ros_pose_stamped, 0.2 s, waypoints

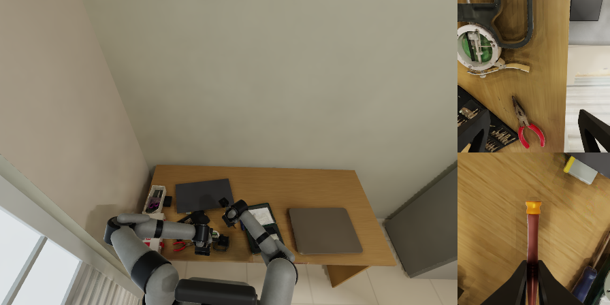R 447 -12 43, 20 16 -97, 66 -75 1, 9. L 282 99 108, 8 2 -100, -100 0 -8, 74. Camera -97 -23 1209, 67 4 -75, 9 -100 2
right_pose: {position: {x: 0.4468, y: -0.0124, z: 0.0429}, orientation: {x: -0.928, y: -0.352, z: -0.121, w: 0.038}}
right_gripper: {position: 0.0091}
left_pose: {position: {x: 0.2818, y: 0.0988, z: 0.1085}, orientation: {x: -0.706, y: 0.707, z: -0.021, w: 0.036}}
left_gripper: {position: 0.0737}

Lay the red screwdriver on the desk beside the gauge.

right_pose: {position: {x: 0.4482, y: -0.0121, z: 0.0478}, orientation: {x: -0.928, y: -0.349, z: -0.124, w: 0.039}}
right_gripper: {position: 0.0000}
left_pose: {position: {x: 0.2790, y: 0.1072, z: 0.1175}, orientation: {x: -0.707, y: 0.706, z: -0.020, w: 0.036}}
left_gripper: {position: 0.0897}
